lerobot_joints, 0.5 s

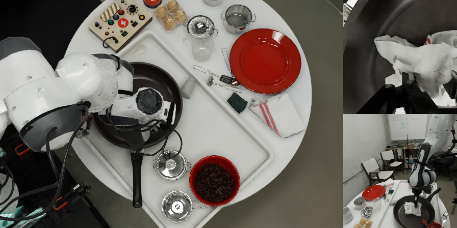R joints -13 46 6 -126 31 169 -39, 491 -48 59, 1 18 -98, 0 98 18, 33. Camera 305 -415 1409, 19 23 -96, 77 -64 0
{"j1.pos": -12.9, "j2.pos": 45.7, "j3.pos": 6.5, "j4.pos": -126.0, "j5.pos": 31.1, "j6.pos": 169.4, "j7.pos": -38.9, "grip.pos": 40}

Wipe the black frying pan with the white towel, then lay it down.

{"j1.pos": -3.3, "j2.pos": 45.9, "j3.pos": 7.9, "j4.pos": -127.3, "j5.pos": 31.9, "j6.pos": 172.1, "j7.pos": -30.8, "grip.pos": 0}
